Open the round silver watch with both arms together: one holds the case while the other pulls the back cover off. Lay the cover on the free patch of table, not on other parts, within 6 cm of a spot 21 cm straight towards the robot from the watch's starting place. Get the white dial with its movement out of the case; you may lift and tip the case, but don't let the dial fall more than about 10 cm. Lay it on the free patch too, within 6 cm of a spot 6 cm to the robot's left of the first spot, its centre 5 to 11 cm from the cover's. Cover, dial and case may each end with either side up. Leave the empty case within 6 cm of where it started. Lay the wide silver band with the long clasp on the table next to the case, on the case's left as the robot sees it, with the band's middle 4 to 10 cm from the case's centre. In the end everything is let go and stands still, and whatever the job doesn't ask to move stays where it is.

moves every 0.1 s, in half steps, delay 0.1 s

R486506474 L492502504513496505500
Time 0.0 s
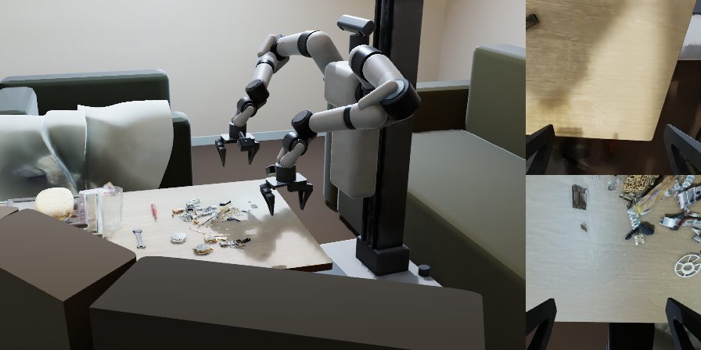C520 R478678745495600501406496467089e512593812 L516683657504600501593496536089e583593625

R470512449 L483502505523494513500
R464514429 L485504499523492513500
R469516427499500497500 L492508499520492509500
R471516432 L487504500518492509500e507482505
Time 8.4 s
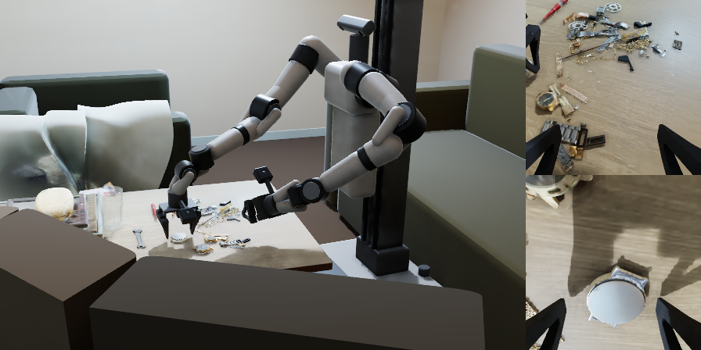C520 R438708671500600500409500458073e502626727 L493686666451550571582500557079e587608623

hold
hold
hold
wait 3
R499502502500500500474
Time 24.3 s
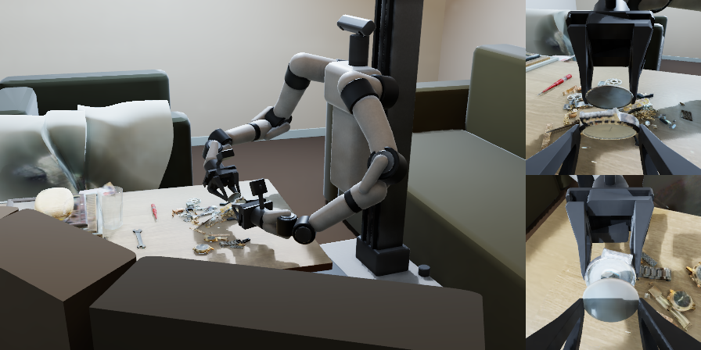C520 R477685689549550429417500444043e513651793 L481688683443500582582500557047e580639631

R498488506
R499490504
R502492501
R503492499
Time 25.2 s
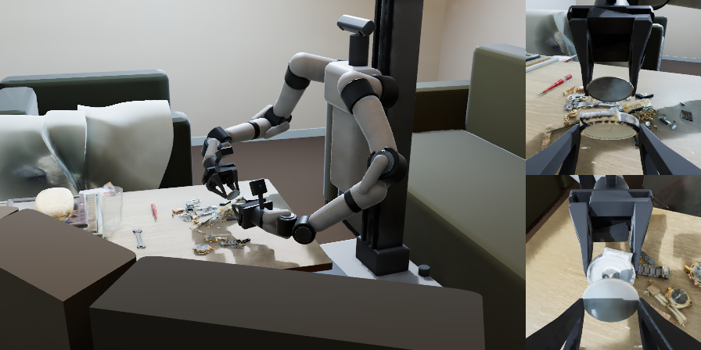C520 R477684690549550429418500443043e513650794 L481687683443500582582500557047e580639631

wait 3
R506514500511504506490 L509502488494506498490
R513528500522506515490 L516504478491510495490
R518542502527510518490 L524510462488512493490
R518550504526510516490 L529512451486510491490
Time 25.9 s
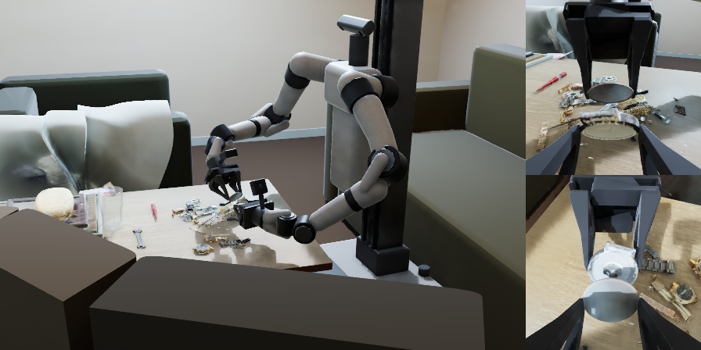C520 R480687690544561434417500444043e513649795 L484688681448505585585500552047e580636630

R519558507528510517490 L536522447486510491490
R523564506528512517490 L539526444486510493490
R518556502525512518490 L544534450486510493490
R512554502526510516490 L545534457485512495490
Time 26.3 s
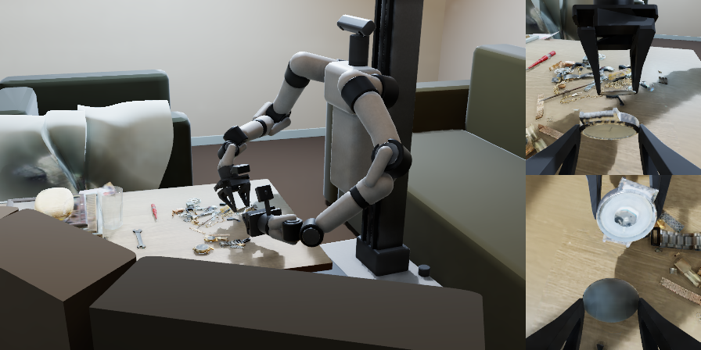C520 R485699691533577445414501450043e513648795 L491693672455515588589499546047e581632628

R503544499528510517490 L542534466485512495490
R499534491525510518490 L539534469485512495490
R493526491525510518490 L532528476487512495490
R491522497526510516490 L527524478485512495490
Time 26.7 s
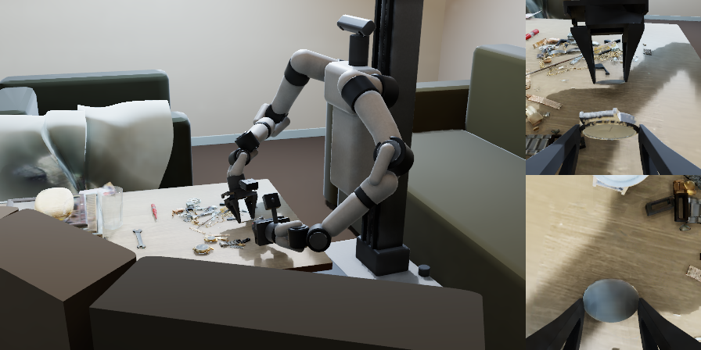C520 R487707691522589461411502455043e511647791 L498700667463525590592500538047e582630627

R491508497516508510490 L513516494479508492490
R493500495504504506490 L500512506474504490490
R493504502501502503514 L492500510471500492490
R495504502501502503514 L494496504471500492490
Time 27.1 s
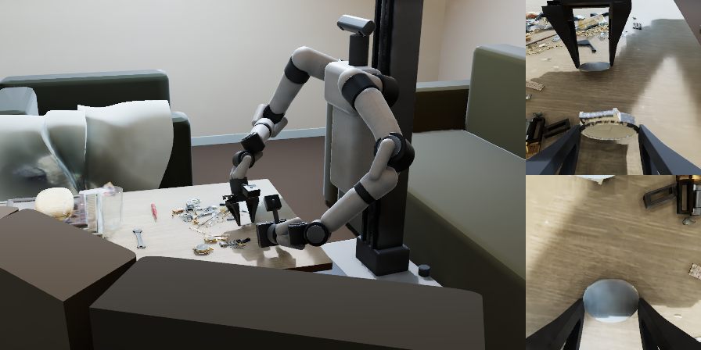C520 R487708690517592466410501457045e509646787 L500703669469540586594499534047e582626626

R494494504500512500511 L500498494469500491490
R492482505500520500500 L500498489469500491490
R490468505496530501500 L500496489469500491490
R490466509494536500500 L502496490467500490490
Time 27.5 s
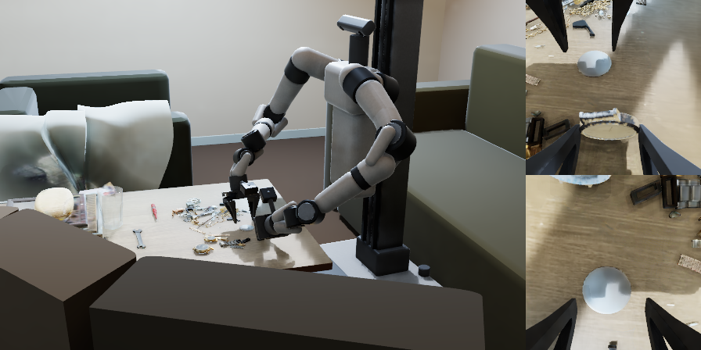C520 R485704690512592463405500468055e510647788 L500703669473559576594499534047e582618624

R482470521494538498500 L502494490464500489490
R475472529496538499500 L502492490462500488490
R463480538496540501500 L495484490462504488490
R462488541494538500500 L489478490461508490490
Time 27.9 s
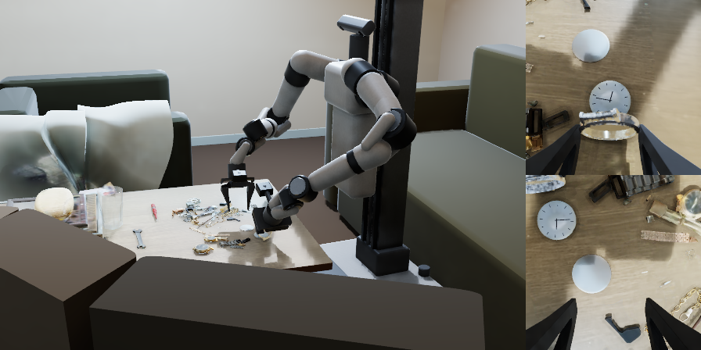C520 R479696695501590457400499495055e513651790 L500702668480579558594498534047e580610624

R460502547494538498495e530524517 L481472489465516491490
R460506547494538498495e530526511 L479468499472524494490
R458506546496538501494 L476470496474528495490
R458506544496538501500 L476474496476530496490
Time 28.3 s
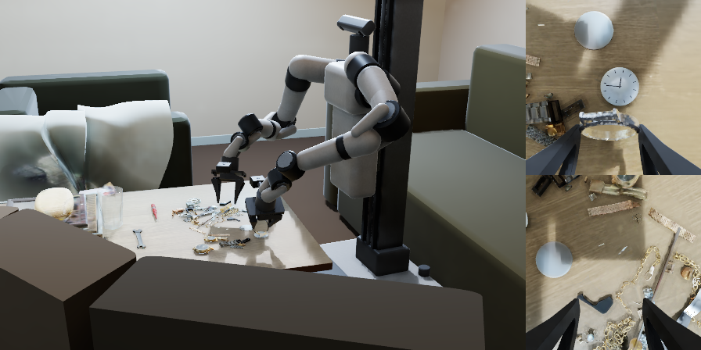C520 R468695705488588454402498522049e519656792 L497697666492591541598499520047e575606624

R461506537494538500500 L474478497477528498490
R462504535494536500500 L477484492479522499490
R480504520496522501500 L489492496488514498490
R481508517496522501494 L495496496496506499490
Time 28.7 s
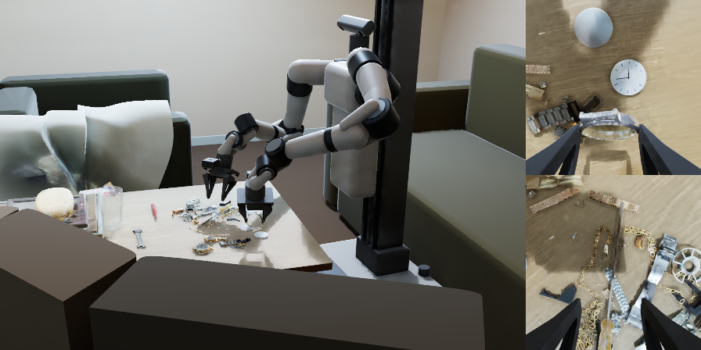C520 R461696711478586454409500542048e526663790 L492693666499595531600500504047e571605625

R475510516495526502494 L502502494
R474512520497526503500 L502502494
R485516512497524501500 L503500497
R488520510500524500500 L503500497
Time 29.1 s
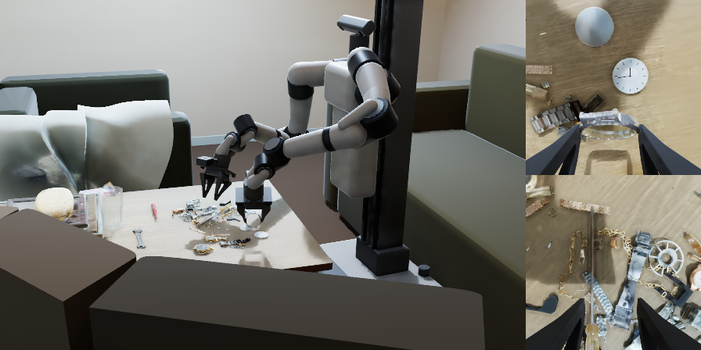C520 R456696713469584455417499556042e530667785 L492694666499595531600500504047e570605625

R491518507498520499500 L501500496
R490516509500516500500
R492512510500514500500
R494512504500516500495
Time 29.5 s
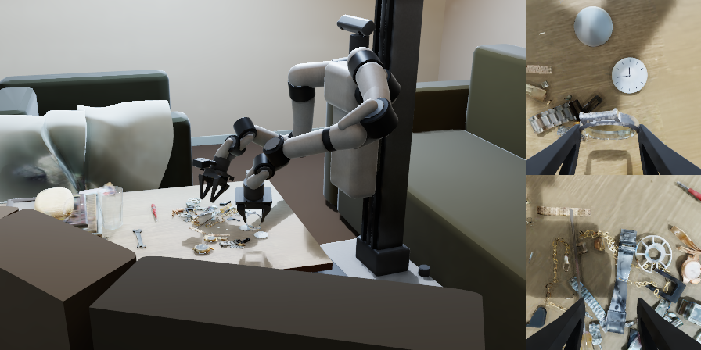C520 R454698714464583457423500564042e534671779 L492694665499595530600499504047e570605625

R494514506499520502495
R496516505499522502500
R498516506499522502500
R499512504500512500500
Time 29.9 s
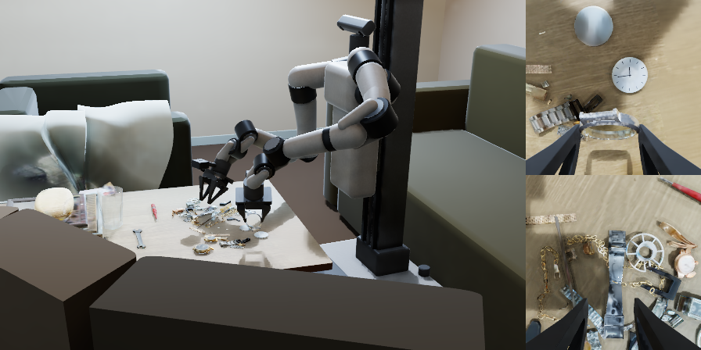C520 R453699714457581461432499574037e538673774 L492694665499595530600499504047e570605625

R501510504e503500499
R501506504
R500506506
R499504504
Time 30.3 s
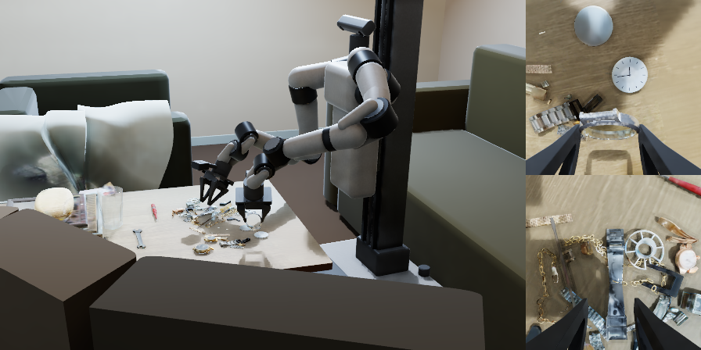C520 R453700714457582461434500575037e539674772 L492694665499595530600499504047e570605625

R499504504
R499502504
hold
hold
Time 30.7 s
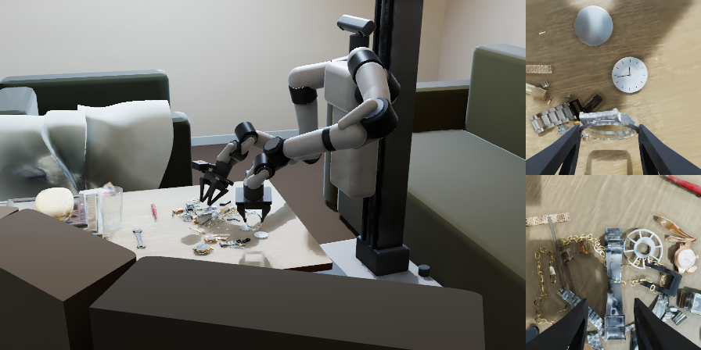C520 R453701715457582462434500575037e539674772 L492694665499595530600499504047e569605625

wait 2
L485496495489512500490
L468490488480526501490
L446486495479534505490
L438486501479536505490
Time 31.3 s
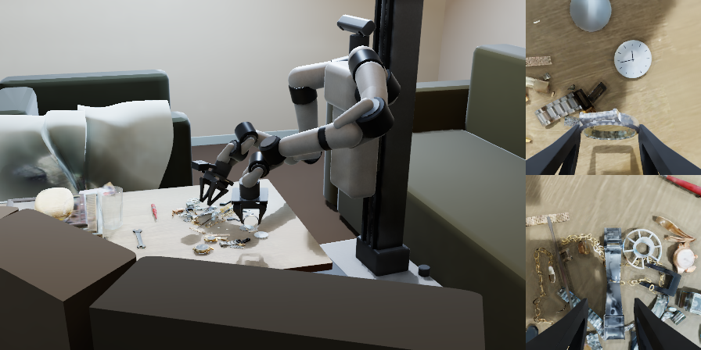C520 R453701715457582462434500575037e539674772 L488693662503598519599499489047e565606627

R488510491500500500495 L431496503479534505490
R478520484500500500495 L423502508481532506490
R482512485 L447500512492520505490
R484506486 L448500515492518505490
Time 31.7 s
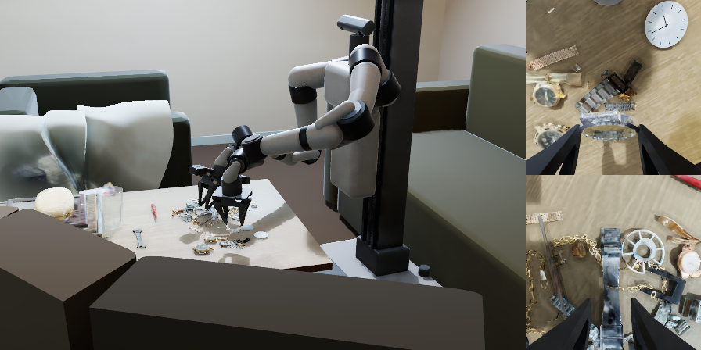C520 R451704713458583463434499575032e538674771 L476694662503600505595499469047e554609631

R481512487 L435506510487524508490
R485516488498498499500 L435506515488520509490
R492512493 L434504523490522509490
R495510492 L428508516488524509490
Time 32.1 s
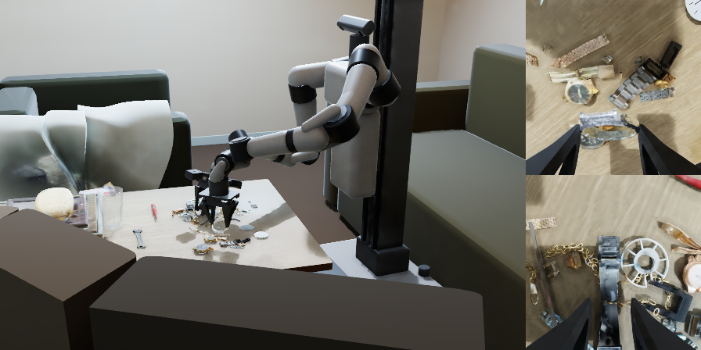C520 R448707712457583463434499575032e537673769 L465696662499600495589499454047e546612637

R499510491 L436506513491520507490
R500508494 L437508522492524510490
R499506496 L429512521489528513490
R501506496 L444508520492520510490
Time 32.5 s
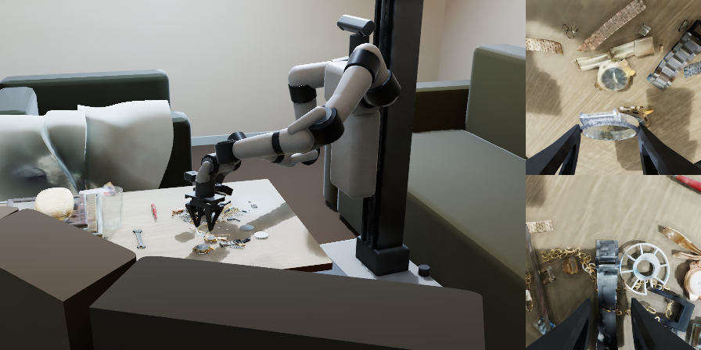C520 R447709712457582463433499574032e537673769 L453699662492599485580497440047e538615644

R503506497 L449510530493522512490
R503506497 L440518529490530516490
R503506497 L446526531489532517490
R501504496 L456528539491534518490
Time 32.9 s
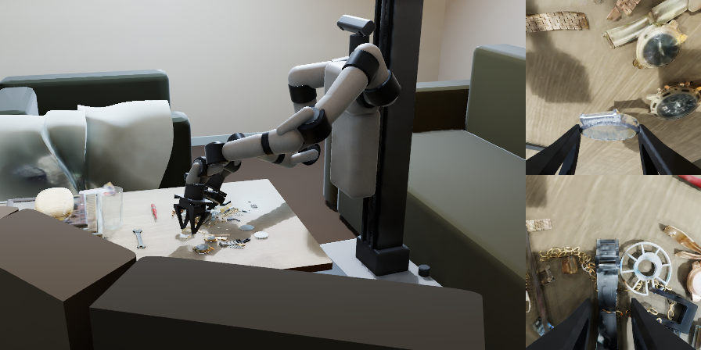C520 R447709712457582462433499574032e537674769 L442702664479595478567498426047e532617651

R501504496498500499469 L471530534491534518490
R503504497500500500469 L481532523491534518490
R503504497500500500483 L488528515495528515490
R503504499500500500488 L494524511495524513490
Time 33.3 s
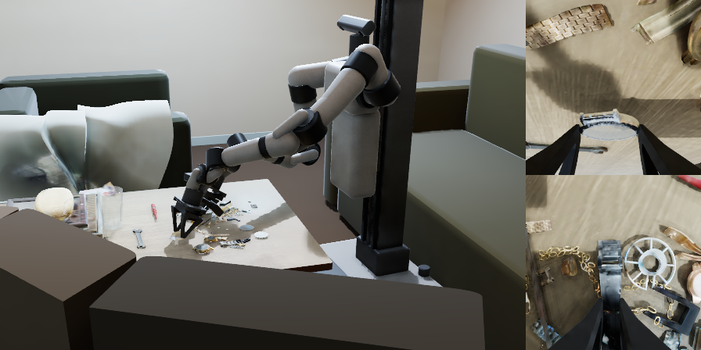C520 R447709711457582462433499574013e537674768 L437707668463590478549499413047e530619655

R503504499498500499488 L496512511499514508490
R504504499500500500488 L499506508
R504498501 L500502506504500501514
R502492501 L500502506502500501513
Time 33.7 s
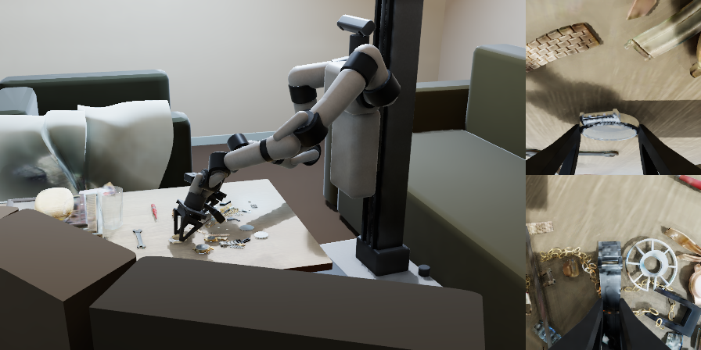C520 R447709711457582462433499574013e538674768 L437709669459589479543498410048e530620655

R500474500 L500488506502500501511
R500460500 L500472506
R494442498 L511452498
R492432499 L518434485
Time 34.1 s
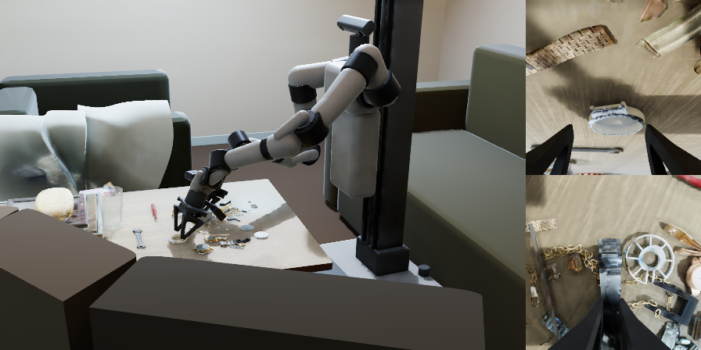C520 R448705712457583463434499575013e537673769 L438705671459589481542500409058e531618653

R495452496 L511454481
R496476494 L504484484
R499492496 L503502497
R501494496 L504506501
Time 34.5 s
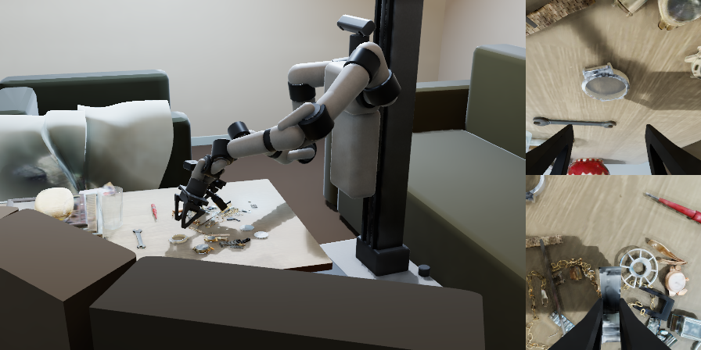C520 R447699712456582463434498575013e534672769 L438698668457588480542499409058e533614649

R501494496 L504504501
R501494496 L503504503
R501496496 L502504501
R499496497
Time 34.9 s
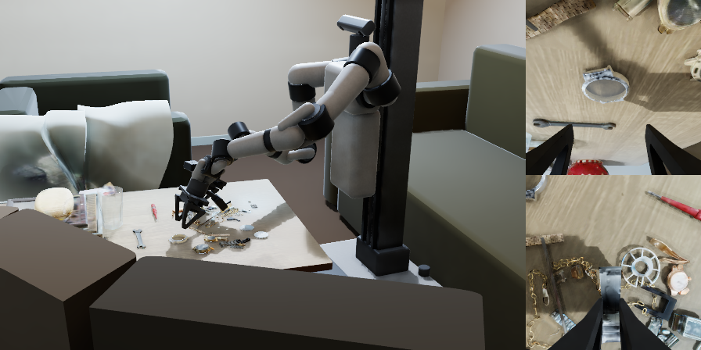C520 R447700712456582463434499575013e534672769 L439698669458588480542499409058e533614649

R499494497
R499496497
hold
hold
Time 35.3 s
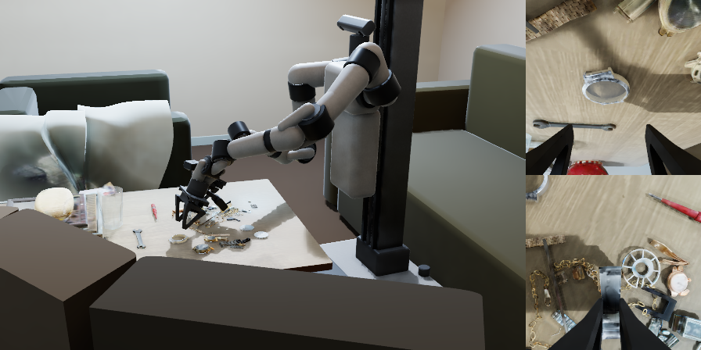C520 R447699711456582463434499575013e534672769 L439698669458588480542500409058e534614649

hold
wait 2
R496478492 L520498475501498498500
R493458485 L537496452503498497500
R489454483 L538496443
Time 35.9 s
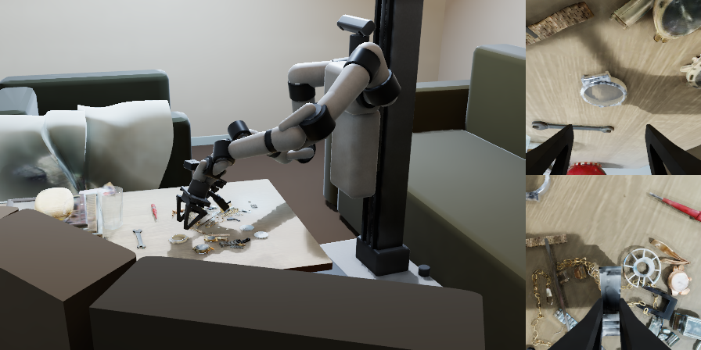C520 R447696711457583463434499575013e532671768 L443699666460590481543500410058e536613646

R490468464497498501490 L533490440499498497500
R492484446 L536486447501500498500
R491488442 L537486452503500499500
R487488442502500501490 L538490443501498496505
